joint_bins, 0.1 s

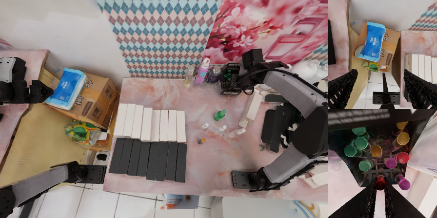R joints 9 115 90 -46 5 16, 452 -349 78, 32 -5 -95, -15 -99 0, 15. L joints 13 76 99 -84 6 10, 274 445 314, 49 1 -87, 1 -100 0, 94. Camera 67 -3 705, 36 3 -93, 3 -100 -2

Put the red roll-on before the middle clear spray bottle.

128 127 137 118 128 128 16 128 128 128 128 128 128 255
